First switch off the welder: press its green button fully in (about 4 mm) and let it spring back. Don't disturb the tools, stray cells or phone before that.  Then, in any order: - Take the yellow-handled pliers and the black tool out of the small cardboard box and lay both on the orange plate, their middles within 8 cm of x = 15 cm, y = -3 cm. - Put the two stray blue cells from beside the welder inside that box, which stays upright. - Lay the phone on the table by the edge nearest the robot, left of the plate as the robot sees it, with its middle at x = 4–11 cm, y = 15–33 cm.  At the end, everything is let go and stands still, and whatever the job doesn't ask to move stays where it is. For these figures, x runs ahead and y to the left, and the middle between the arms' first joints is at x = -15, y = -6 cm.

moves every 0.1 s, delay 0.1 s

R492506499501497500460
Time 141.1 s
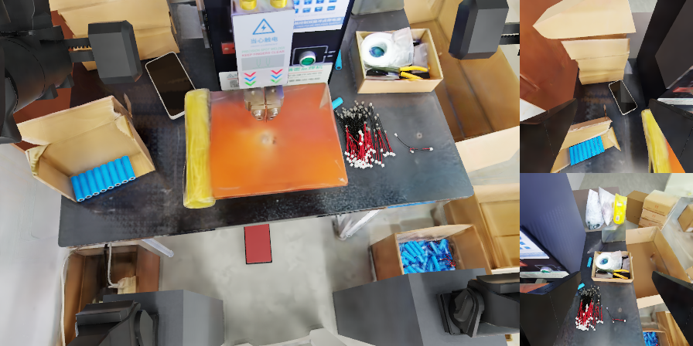C568 R574590341491562578599500512086 L442586331497563578600501503086

R484511499503494501460
R471520498505489502460
R461526498506486502460
R451533497507483502472
R446536497509481502484
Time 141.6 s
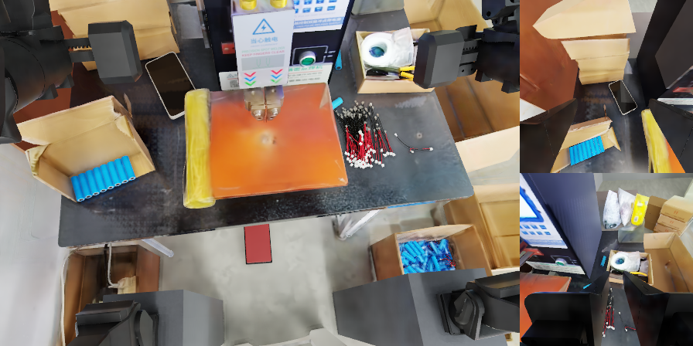C568 R561600340476556579596502527008 L442586331497563578600501503086

R444537499510481502500
R444538501509481502500
R446535506508482502500
R448533509508483502500
R458526514506488502500
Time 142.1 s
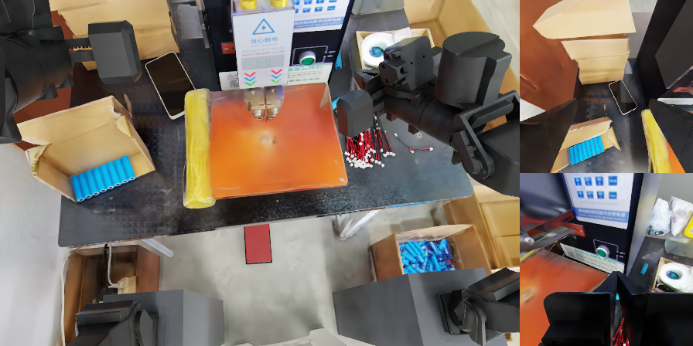C568 R533619340449543575582499557000 L442586331497563578600501503086

R467520518504492501500
R479512517502496501500
R486507514
R493502508
R498500504
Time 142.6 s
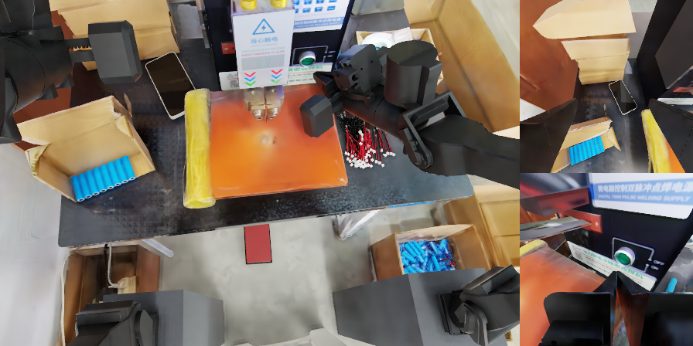C568 R521627346441539571576498565000 L442586331497563578600501503086

hold
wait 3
R497500506
R495503512
R496503514
R497503513
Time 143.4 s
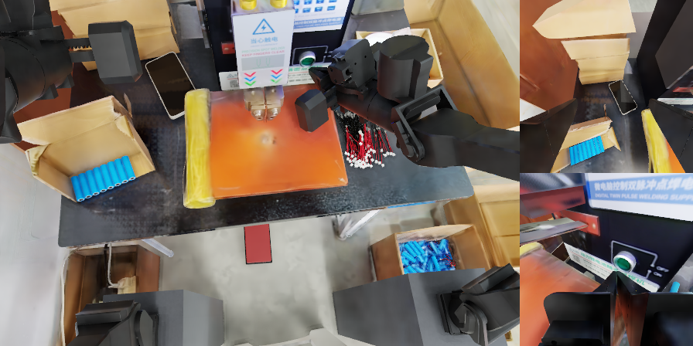C568 R519628350441539571576498565000 L442586331497563578600501503086

R497501510
R498500509
R499500508
R500499508
R500500505
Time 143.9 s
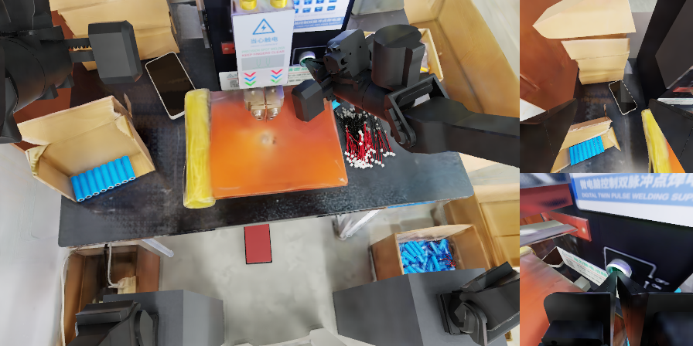C568 R518629354441539570576498565000 L442586331497563578600501503086

R499499503
R499500503
R499499503
R500499503
R500499503
R500499503
R499499503
R500500503
R499499503
R499500503
R500499503
R499499503
R503498494502500500523
R507499485501500500523
R514497477499502501518
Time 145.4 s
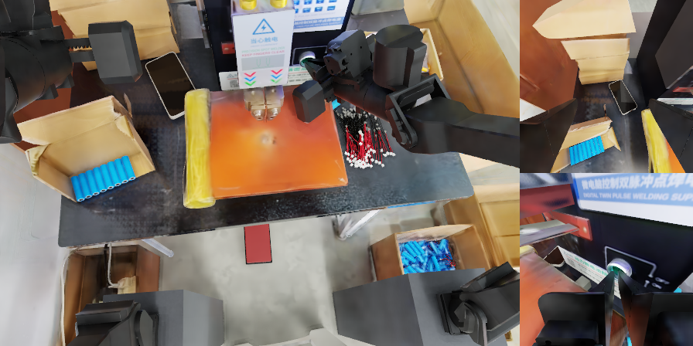C568 R519628353440538570576498565014 L442586332497563578600501503086

R519494475497505501500
R525494481493510504500
R529495489490514506500
R537498499484521509500
R543502505480526511500
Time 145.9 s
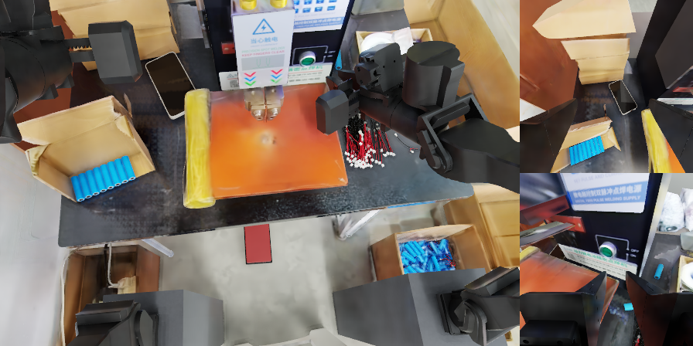C568 R530625345450543575585509552023 L442586332497563578600501503086

R545504510477530514500
R543505513476531514500
R541506515476531514500
R540507517476531514500
R539508518476532515500
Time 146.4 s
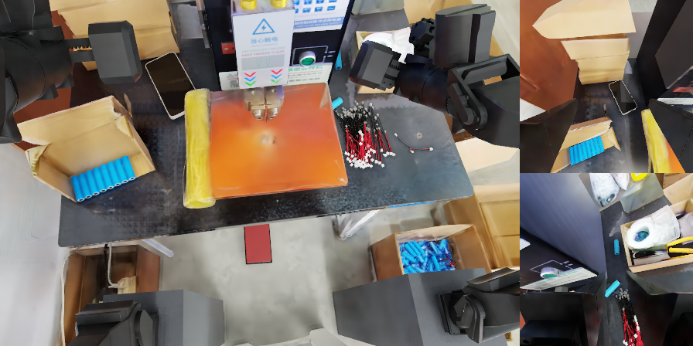C568 R551627351478566572592539493023 L442586331497563578600501503086

R537509517475532515500
R535510517475531514500
R534509518476531514500
R533511519476531514500
R532512519476531514500
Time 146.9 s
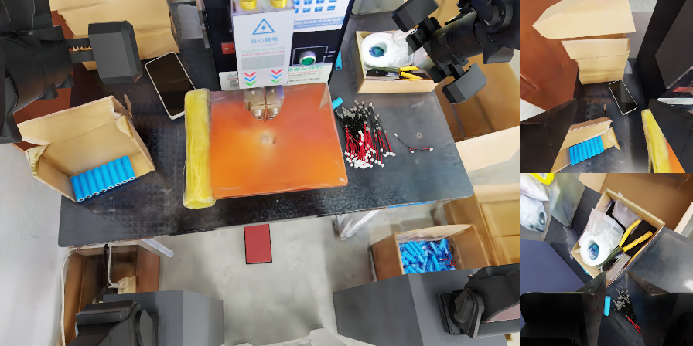C568 R570631362494589546560540431023 L442586331497563578600501503086

R528514517478528513500
R525514517481525511500
R520518516485520509500
R516519515488516507500
R510518511492510504500
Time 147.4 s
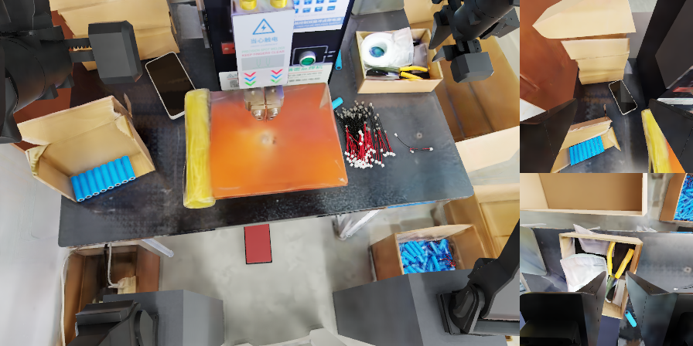C568 R583639371490598517516519403023 L442586331497563578600501503086

R507516508495505502500
R503510504
R501503501
hold
hold
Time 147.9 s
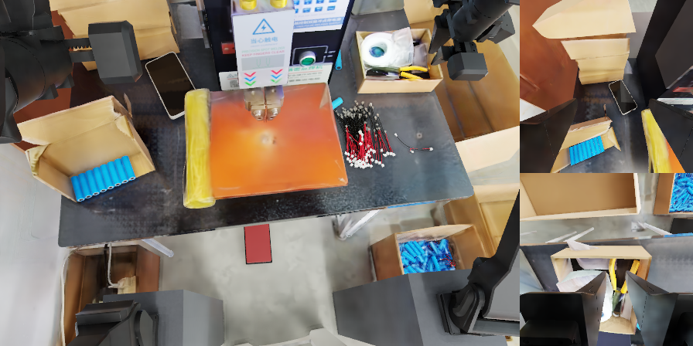C568 R586645374489599512509513401023 L442586331497563578600501503086

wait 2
R496502502500498500500
R492503503501495500500
R491509504500496500500
R494515504500497500500
R496519503
R498520503
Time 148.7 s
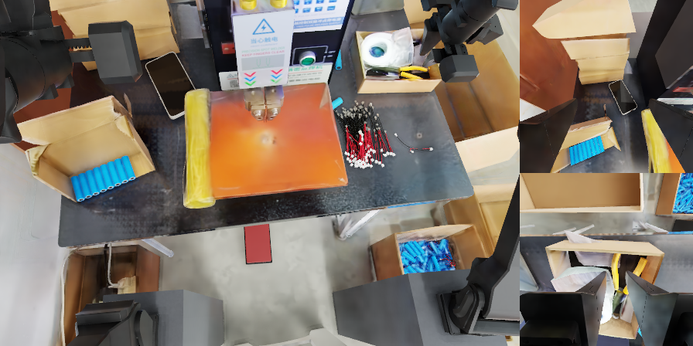C568 R583649375488599512514513402023 L442586331497563578600501503086

R498518502
R498515502
R499508501
R500503500
hold
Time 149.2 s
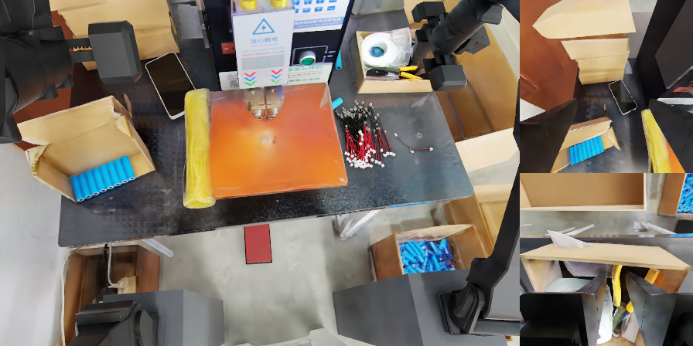C568 R582656376488599512515513402023 L442586331497563578600501503086

hold
hold
R500500500500500500477
R500500500500500500477
R500500500500500500488
R500500500500501500489
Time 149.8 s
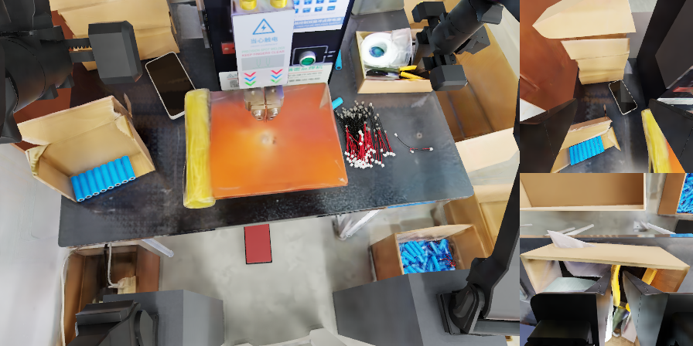C568 R582656376488599512514513402011 L442586331497563578600501503086

R500500500500500500489
hold
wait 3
R500492500
R500483499
R499469499
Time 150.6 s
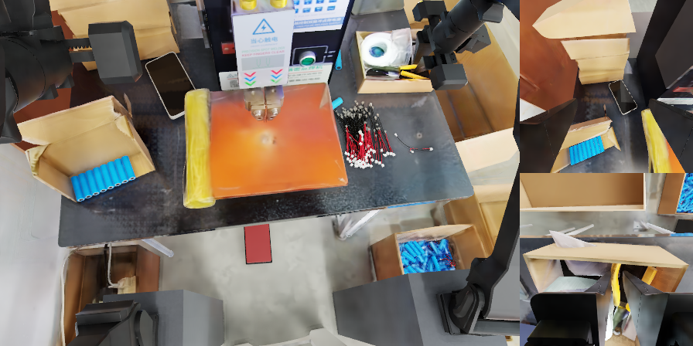C568 R582654376488599511514513402011 L442586331497563578600501503086

R499463498
R498463493
R497467487501501500490
R492470473
R488471463
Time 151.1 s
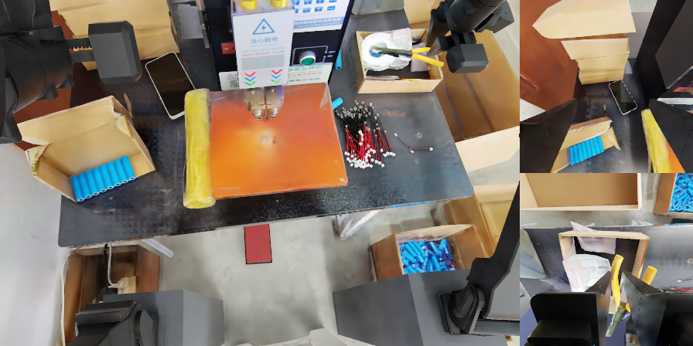C568 R580637372488599512514514402011 L442586331497563578600501503086

R481475452
R478478446
R472481443500499500490
R470483444500498500490
R465487446500497500490
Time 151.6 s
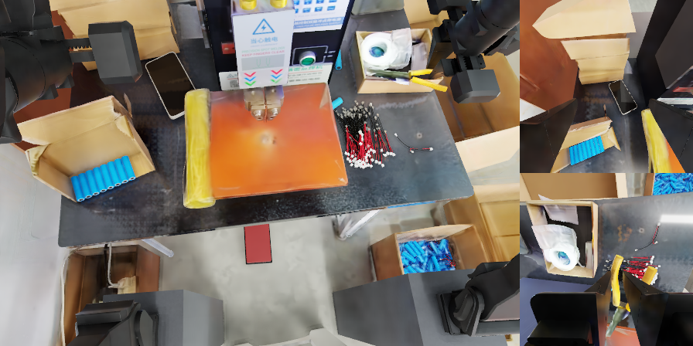C568 R569625347488599512515514402011 L442586331497563578600501503086

R462488447500496500490
R457490450500496501490
R454491453500496501490
R450495459
R448498465499501501490
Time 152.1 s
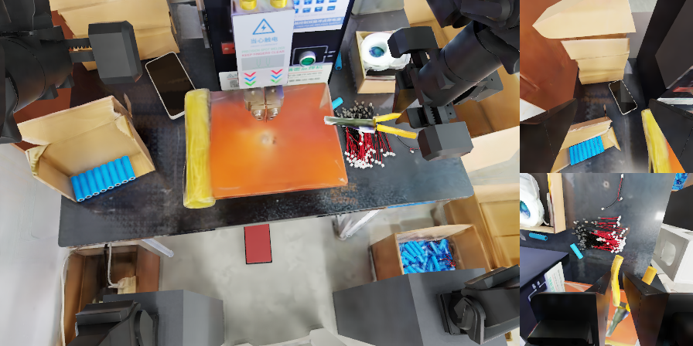C568 R548619321487598511521514403011 L442586331497563578600501503086

R452503475499504501490
R457507484499507502490
R467514494500507501490
R475519498500506501490
R485518501500504500490
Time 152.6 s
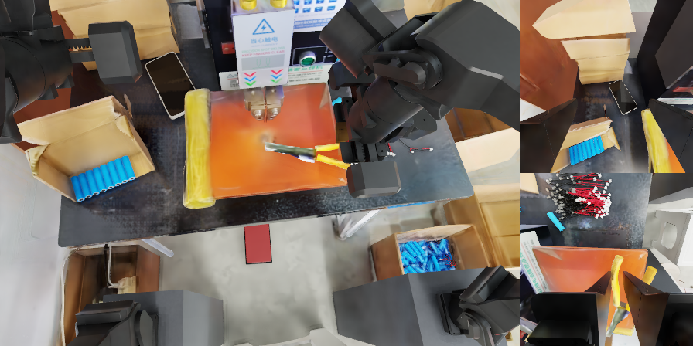C568 R527622312487598511513513402011 L442586331497563578600501503086

R491516501
R496515501
R498515501
R498508501
R499502500
